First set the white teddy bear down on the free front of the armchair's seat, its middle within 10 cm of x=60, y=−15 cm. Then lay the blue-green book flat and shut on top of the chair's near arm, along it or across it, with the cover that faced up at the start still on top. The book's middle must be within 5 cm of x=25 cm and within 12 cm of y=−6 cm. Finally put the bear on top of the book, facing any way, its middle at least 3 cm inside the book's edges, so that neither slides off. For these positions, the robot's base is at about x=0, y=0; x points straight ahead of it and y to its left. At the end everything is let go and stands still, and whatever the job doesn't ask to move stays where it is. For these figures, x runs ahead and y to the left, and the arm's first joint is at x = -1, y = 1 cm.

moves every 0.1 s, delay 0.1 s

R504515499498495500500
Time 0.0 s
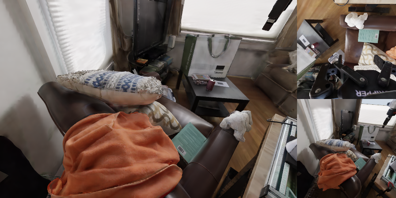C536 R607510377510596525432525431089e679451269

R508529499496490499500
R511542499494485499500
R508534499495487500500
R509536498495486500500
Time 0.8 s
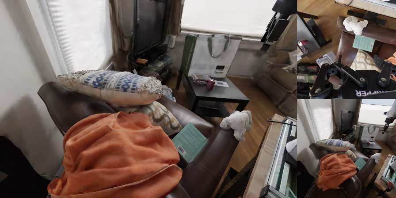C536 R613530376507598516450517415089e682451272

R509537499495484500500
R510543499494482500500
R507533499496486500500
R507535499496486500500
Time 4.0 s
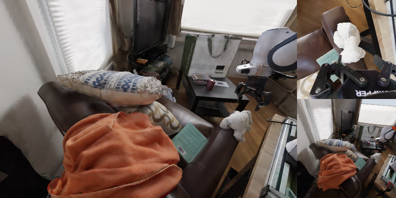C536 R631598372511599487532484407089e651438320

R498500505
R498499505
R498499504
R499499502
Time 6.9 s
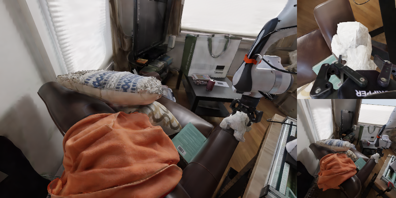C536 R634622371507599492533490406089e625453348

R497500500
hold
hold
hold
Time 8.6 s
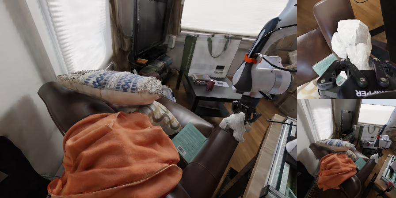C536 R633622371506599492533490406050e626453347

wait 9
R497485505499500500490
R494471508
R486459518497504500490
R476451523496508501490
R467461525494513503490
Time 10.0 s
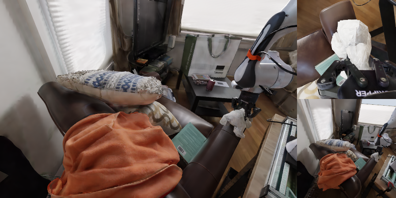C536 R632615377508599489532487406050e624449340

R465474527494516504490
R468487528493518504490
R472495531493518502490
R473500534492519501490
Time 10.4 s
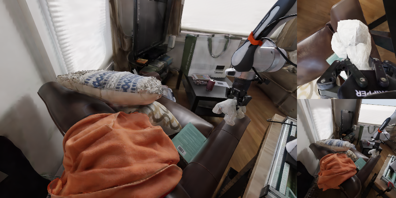C536 R622608387501599484518484403050e626447336

R474504535492519501490
R474508537492520501490
R473511537492520501490
R471513536492520501490
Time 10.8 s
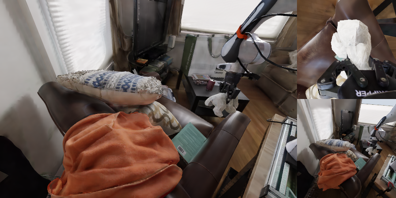C536 R615607398495598479501479402050e622451341

R469516536492519501490
R468519536492519501490
R467522536491519501490e485535537
R475519525493514501490e490528530
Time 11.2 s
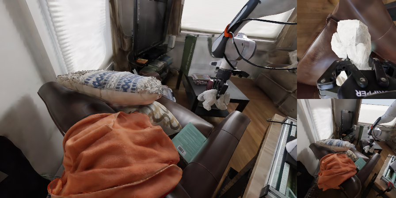C536 R607609410489596476485474405049e617458348

R476522525493514501490
R474524525493515502490
R470527528492516502490
R475523521493513502490
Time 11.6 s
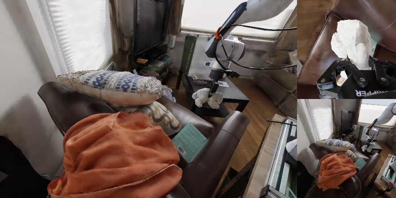C536 R602614419485595473473470408049e615465356

R475527522493513502490
R474529523493514502490
R471532527492515502490
R476526520493512502490
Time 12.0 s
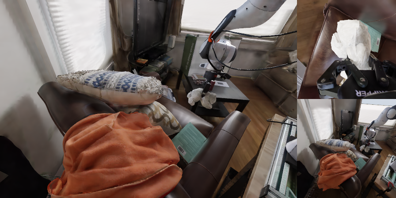C536 R596620427480594471464466413049e613474363

R476529522493512502490
R474530523493513502490
R470532527492515503490
R475526520493512502490
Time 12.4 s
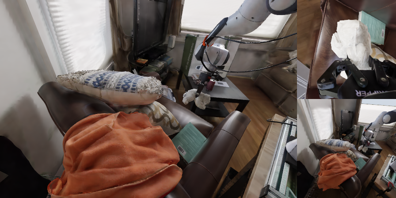C536 R591627434475592470455462419049e612484369

R475529521493512502490
R474530523493513502490
R470532527492515503490e509552523
R475527520493512503490e509543519
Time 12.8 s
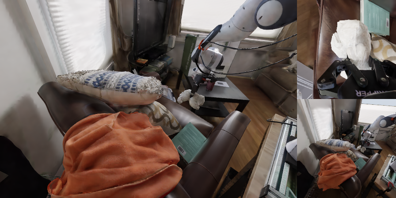C536 R586634442471591470447458426049e613494374

R477533518493511503490
R480537516493510502490
R480536513494509502490
R483537508495507502490
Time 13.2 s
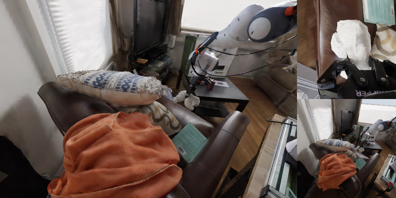C536 R582642448467589469442455432049e615505378

R486536502496505502490
R488532499496503501490
R490526497496503501490
R490521497496503501490
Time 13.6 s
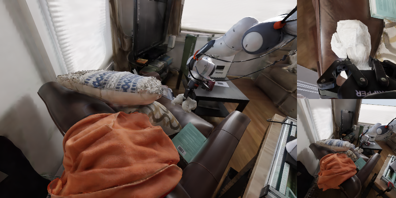C536 R581651450466589469441455434049e616515380

R491518496496502501490
R492515495497502502490
R492513495497502502490
R492512494497503501490
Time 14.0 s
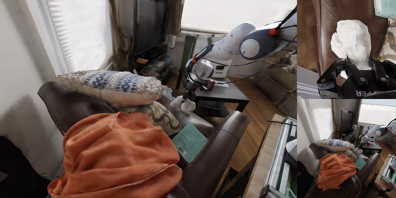C536 R580654450466589469441454434049e617520380

R492512494497503501490
R492513494497503501490
R493512494497503501490
R493510494497503501490
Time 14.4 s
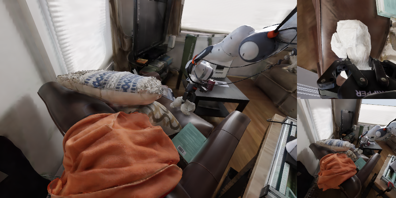C536 R580657450466589469441454434049e617522380

R493508494497503501490
R493506494497503501490
R492504494497503501490
R494504494497502501490
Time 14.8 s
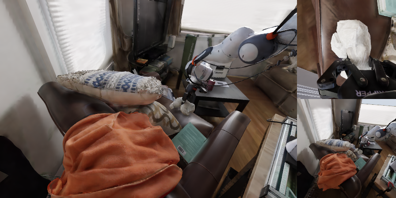C536 R579658450465589469440454435049e618523380

R496502496
R498501497
R499500497
R499500498
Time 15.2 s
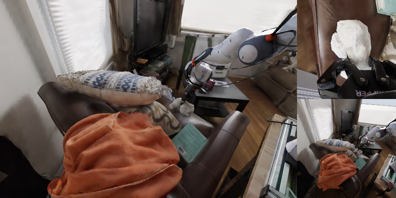C536 R579658449464588468439452437049e618524380

R499500498
hold
hold
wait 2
R501500499500500500529
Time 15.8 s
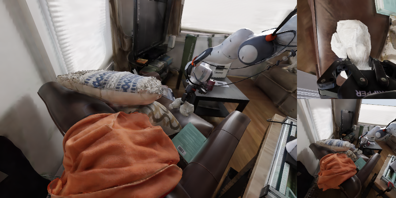C536 R578658449464587467440452437049e618525380

R501500499500500500529
R501500499500500500529
R502500501501500500521
R502500502501500500512
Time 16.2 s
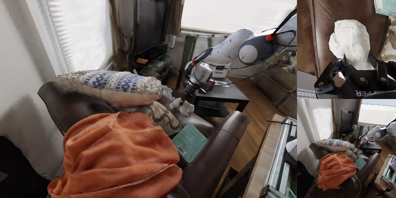C536 R578658449464587467440451437074e618525380

R503500502
R502500502
R502500502
R502500501
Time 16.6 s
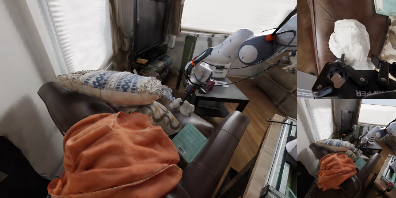C536 R578658449464587467440451437077e618525380

hold
hold
hold
hold
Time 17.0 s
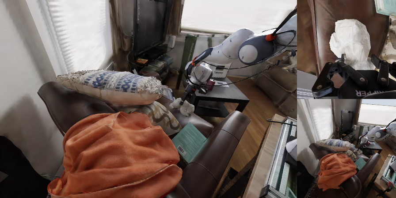C536 R578658449464587468440451437077e618525380

hold
hold
R506484505
R512469511
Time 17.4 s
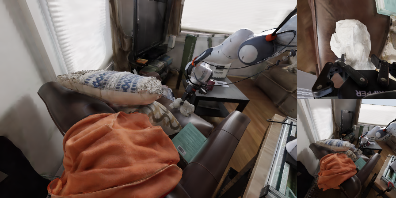C536 R579659449464587468440452436077e618523381

R517454516
R521444516
R520445502498491499500
R517451488497483499500
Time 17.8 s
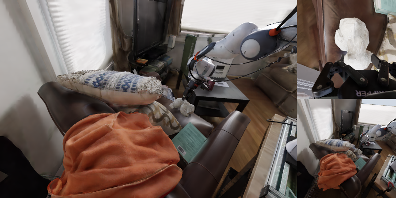C536 R583647456463588470440453435077e619517381

R511466473497476498500
R506479464497473497500
R504488459498471496500
R502492458498471496500
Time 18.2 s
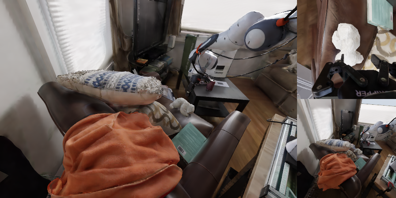C536 R584639450470588462458452423077e618510380

R503492459499471496500
R504490461499471496500
R506488462499471496500
R506487463499471496500
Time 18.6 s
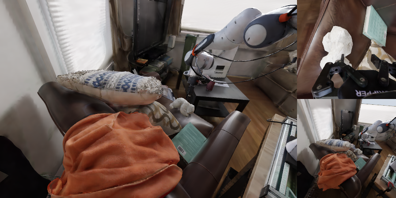C536 R582639439483588456480453414077e613506377

R506487464499471496500e486475486
R506487464499471496500e487475485
R505488465499471496500
R503489466500471497500
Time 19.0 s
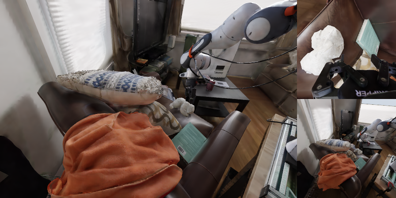C536 R582637429498588452505452412077e608502373

R503493467501472498500
R502497468501472498500
R503505469501472498500
R504511470501471498500
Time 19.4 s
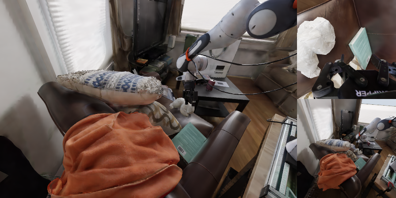C536 R581638419512588453528452417077e602498368

R505519473502473498500
R505523478502476498500
R505523483502479498500
R504516493501486498500
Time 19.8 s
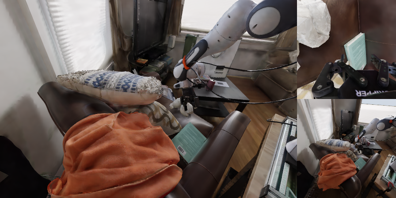C536 R581644409524588458548452426077e598498364

R504515497501488499500
R503514500501490499500
R503514500502490499500
R502514500502491498500
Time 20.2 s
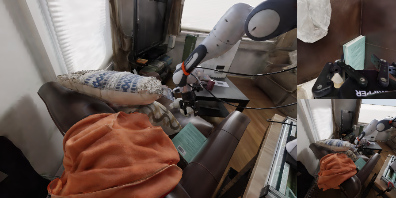C536 R582648407527588460555452431077e596499363

R501513500502492498500
R500512500502492498500
R500511501502493499500
R500511501502493499500e500507502
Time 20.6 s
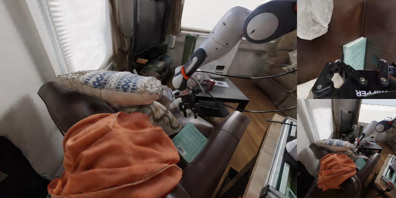C536 R582652405530588462559452435077e595501362

R500510502502494499500
R500507503501495499500
R500504505501497499500
R500503506
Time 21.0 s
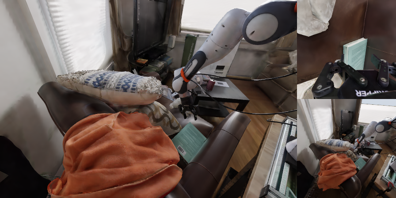C536 R583653404532588464561452437077e594502362

R499502507
R499502507
R499502506
R498502505
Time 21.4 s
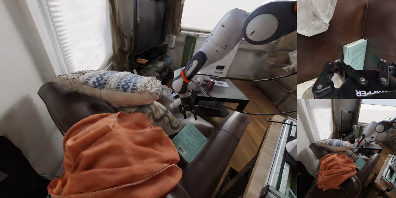C536 R583654404533588465562452438077e594502362

R498502504
R498502503
R498502501
hold
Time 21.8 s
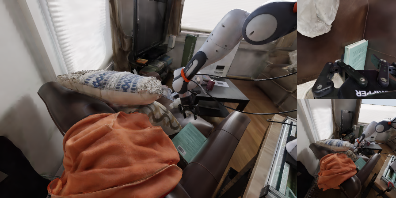C536 R583654406533588465562452438077e595502363

hold
hold
R501498499
R501498499
